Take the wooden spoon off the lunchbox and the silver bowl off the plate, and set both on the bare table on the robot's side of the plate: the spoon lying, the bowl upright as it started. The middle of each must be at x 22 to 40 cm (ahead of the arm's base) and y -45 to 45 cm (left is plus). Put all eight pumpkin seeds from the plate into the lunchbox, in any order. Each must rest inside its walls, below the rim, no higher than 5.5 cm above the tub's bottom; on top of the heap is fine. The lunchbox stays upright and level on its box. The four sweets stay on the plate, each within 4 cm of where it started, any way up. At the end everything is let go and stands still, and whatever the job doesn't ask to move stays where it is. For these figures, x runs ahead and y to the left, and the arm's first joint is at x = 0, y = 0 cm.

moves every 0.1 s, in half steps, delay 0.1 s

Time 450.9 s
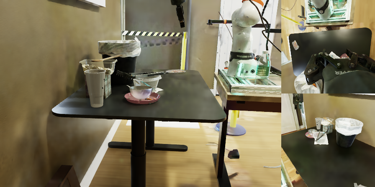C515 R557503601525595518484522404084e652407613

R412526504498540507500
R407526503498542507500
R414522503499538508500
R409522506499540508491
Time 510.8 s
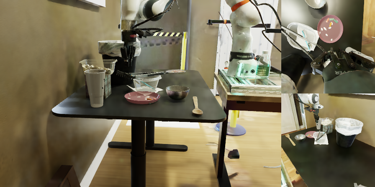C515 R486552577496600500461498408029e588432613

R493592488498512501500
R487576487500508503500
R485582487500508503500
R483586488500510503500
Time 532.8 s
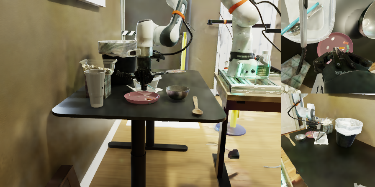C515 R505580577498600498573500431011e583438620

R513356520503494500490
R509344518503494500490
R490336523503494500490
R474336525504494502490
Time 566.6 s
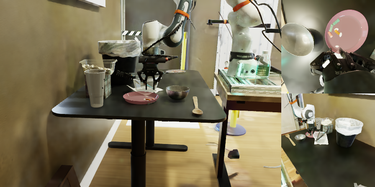C515 R514584584501600498400501504036e588433607

R467530487496502505500
R467526487496502505500
R465524487496502505500
R465526487498502507500
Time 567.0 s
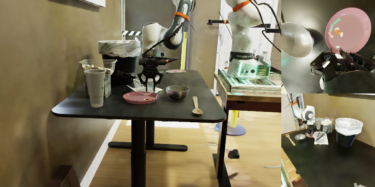C515 R515587584501600498400501505036e587434607

R465522487498502507500
R465520487498502507500
R466516486496502505500
R466514486496502505500
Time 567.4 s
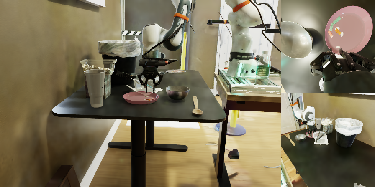C515 R515588585501600498400501505036e586435607

R466512486496502505500
R466512486496502505500
R472512486
R481512489
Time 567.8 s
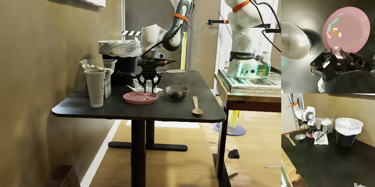C515 R512589584500600497400500506036e585436607

R490508493
R496502498
hold
R502494503
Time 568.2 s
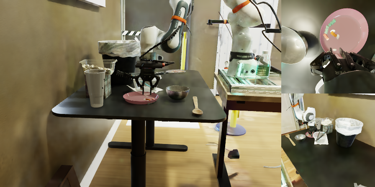C515 R510590582499600497400499507036e584438606

R502494503
R504496502
R504496502
R504496502
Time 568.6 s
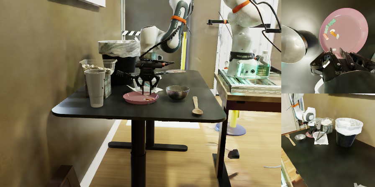C515 R510590583499600497400499506036e584439606

R504496502
R504496502
R504496502
R503504500500500500495
R503510500500502500495
R503516500
R502522499
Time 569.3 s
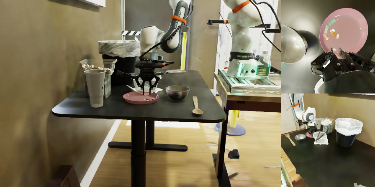C515 R510590583499600497400499506031e584439606

R502528499498502501500
R500528497
R502526499
R502524499
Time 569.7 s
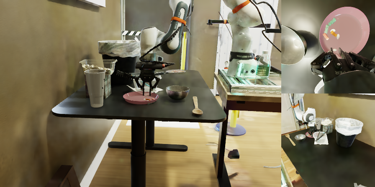C515 R510592583498600496400499506031e583439606

R502520499
R502518499
R500514497
R500514497
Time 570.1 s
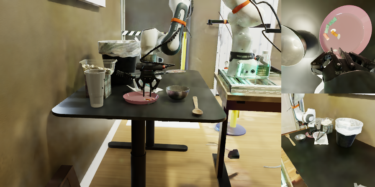C515 R510593583498600496400499506031e583440606

R500512497
R500512497
R500512497
R499510498
R502508499
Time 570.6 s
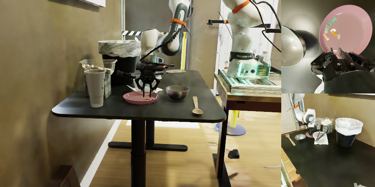C515 R510594583498600496400498506031e582441606

R502508499
R502508499
R502508499
R502508499
R502508499
R502508499
R502508499
R503508500
R503508500
R503506500
R503506500499502498493
R503506500499502498493
R503506500500502497492
R502506503
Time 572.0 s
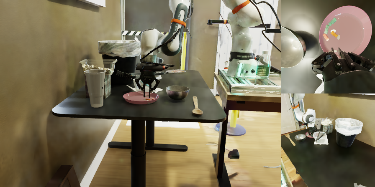C515 R510594582498600496400498507024e582441606

R502506503502500499477
R502508503502500499479
R502508503502500499482
R502506503502500499482
